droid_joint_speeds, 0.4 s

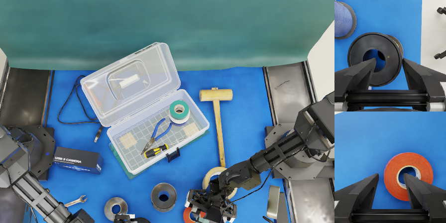R joints 26 13 36 39 24 -79, -215 -133 25, -38 22 -90, 33 94 9, 37. L joints -44 22 4 30 52 -57, -277 69 83, 13 -41 -90, -99 2 -15, 39. Camera -282 2 1018, 40 -2 -91, -2 -100 2

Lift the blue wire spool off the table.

[-0.02, -0.32, -0.06, -0.39, 0.33, 0.42, 0.43, -0.03, -0.17, -0.20, -0.11, 0.35, 0.17, 0.40]
